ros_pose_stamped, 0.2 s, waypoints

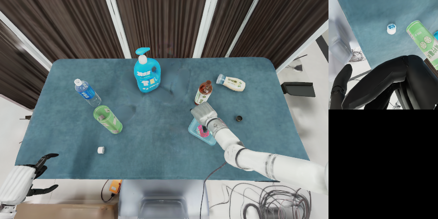R 489 -211 82, -19 20 -96, 92 38 -10, 93, tips -37 73 139, -45 153 143, -53 91 109, -55 90 77, -78 87 74. L 286 363 170, 27 -66 -70, 91 -5 41, 103, tips 15 67 141, 27 161 144, 25 93 80, 41 90 71, 60 84 65. Camera 257 -35 766, 40 -1 -91, -3 -100 0
right_pose: {position: {x: 0.4887, y: -0.2107, z: 0.0824}, orientation: {x: -0.556, y: -0.820, z: -0.028, w: 0.136}}
right_gripper: {position: 0.0932}
right_thumb: {thumb_x: -0.0372, thumb_y: 0.0732, thumb_z: 0.1389}
right_index: {index_x: -0.0450, index_y: 0.1528, index_z: 0.1425}
right_middle: {middle_x: -0.0534, middle_y: 0.0913, middle_z: 0.1093}
right_ring: {ring_x: -0.0545, ring_y: 0.0895, ring_z: 0.0769}
right_little: {little_x: -0.0781, little_y: 0.0867, little_z: 0.0739}
left_pose: {position: {x: 0.2860, y: 0.3629, z: 0.1697}, orientation: {x: 0.717, y: 0.578, z: -0.109, w: 0.373}}
left_gripper: {position: 0.1030}
left_thumb: {thumb_x: 0.0150, thumb_y: 0.0674, thumb_z: 0.1415}
left_index: {index_x: 0.0269, index_y: 0.1610, index_z: 0.1444}
left_middle: {middle_x: 0.0253, middle_y: 0.0930, middle_z: 0.0798}
left_ring: {ring_x: 0.0407, ring_y: 0.0897, ring_z: 0.0715}
left_little: {little_x: 0.0595, little_y: 0.0835, little_z: 0.0648}

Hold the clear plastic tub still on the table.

right_pose: {position: {x: 0.4859, y: -0.2116, z: 0.0592}, orientation: {x: -0.557, y: -0.819, z: -0.027, w: 0.138}}
right_gripper: {position: 0.0905}
